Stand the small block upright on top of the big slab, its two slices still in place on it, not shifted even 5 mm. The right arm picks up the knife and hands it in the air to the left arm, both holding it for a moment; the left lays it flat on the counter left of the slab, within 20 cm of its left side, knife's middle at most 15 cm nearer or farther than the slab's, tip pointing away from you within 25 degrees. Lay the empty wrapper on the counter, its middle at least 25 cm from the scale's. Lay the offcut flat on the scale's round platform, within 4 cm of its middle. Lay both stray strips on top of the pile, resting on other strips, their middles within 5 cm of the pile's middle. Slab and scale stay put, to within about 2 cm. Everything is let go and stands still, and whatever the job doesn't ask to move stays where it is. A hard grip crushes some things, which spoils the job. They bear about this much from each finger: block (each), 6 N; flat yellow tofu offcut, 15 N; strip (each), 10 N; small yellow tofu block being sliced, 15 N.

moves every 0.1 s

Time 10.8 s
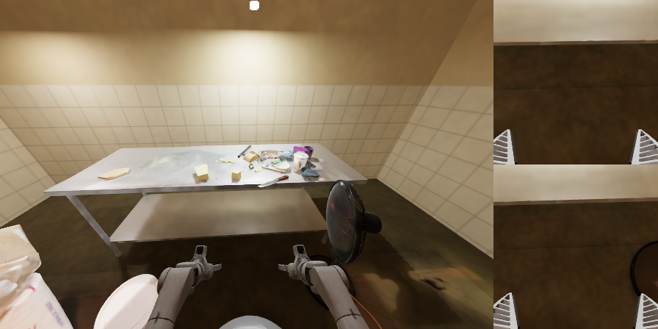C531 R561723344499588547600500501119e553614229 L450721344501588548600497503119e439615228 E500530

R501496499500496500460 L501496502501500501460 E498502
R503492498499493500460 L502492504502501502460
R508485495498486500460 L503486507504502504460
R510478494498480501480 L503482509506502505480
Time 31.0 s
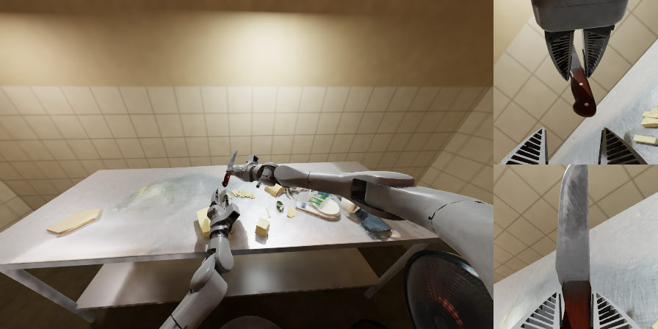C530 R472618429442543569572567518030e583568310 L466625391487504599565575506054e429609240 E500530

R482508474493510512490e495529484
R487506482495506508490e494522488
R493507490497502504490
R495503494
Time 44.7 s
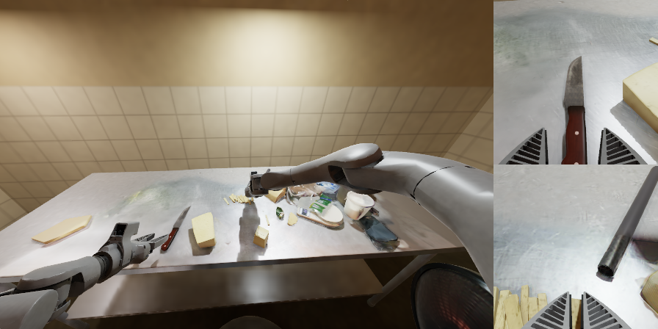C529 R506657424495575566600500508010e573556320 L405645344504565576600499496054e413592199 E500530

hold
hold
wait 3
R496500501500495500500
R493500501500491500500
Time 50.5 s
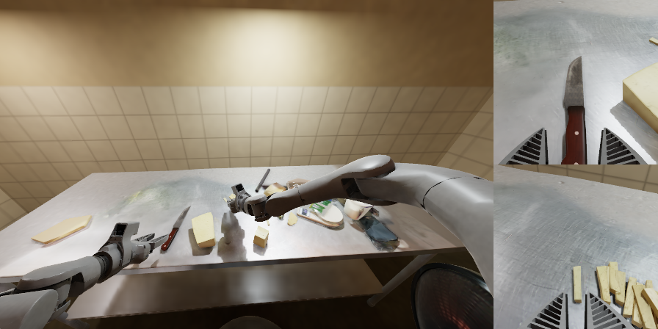C529 R473653402458560568585501552017e580562316 L405645344504565576600499496054e413592199 E500530

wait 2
R495504509498500499500
R490508519497499498500
R484513527495498497500
R482516531494498496500
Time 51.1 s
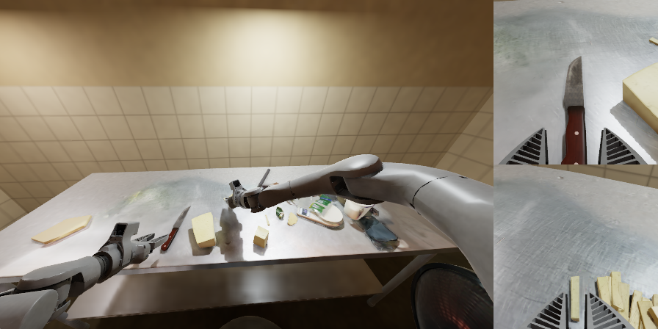C529 R469656411459564565585501553017e573563318 L405645344504565576600499496054e413592199 E500530

R485515524496499497500
R489515513497499498500
R494517504
R496517501e488515494
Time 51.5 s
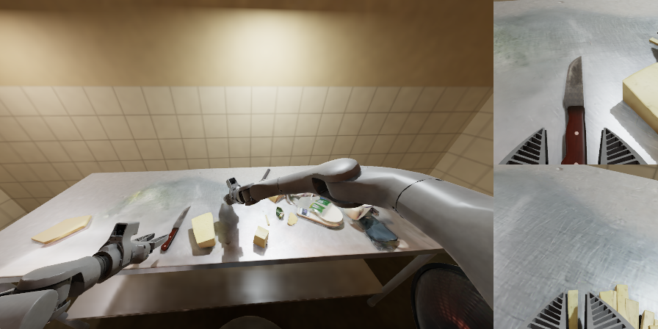C529 R465660417460567563584500554017e563566318 L405645344504565576600499496054e413592199 E500530

R498515498e493514494
R500514496
R500508497
R499503499
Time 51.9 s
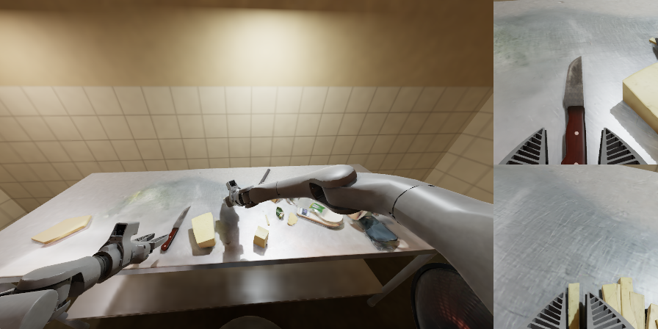C529 R465664417460567562585501553017e561569316 L405645344504565576600499496054e413592199 E500530

hold
R499501499
R499501498
R499501498
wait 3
R499500499500500500492
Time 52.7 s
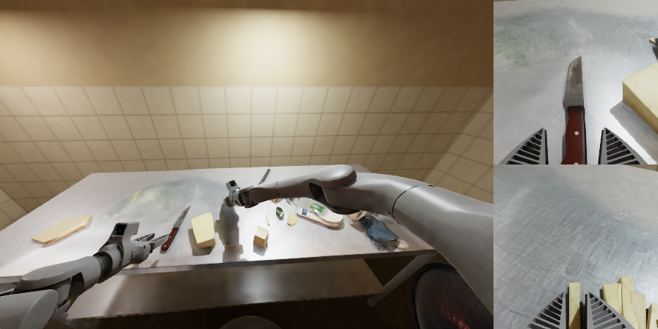C529 R465664416460568562584501554015e561569316 L405645344504565576600499496054e413592199 E500530

R500500500500500500492
hold
hold
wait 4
R500491500
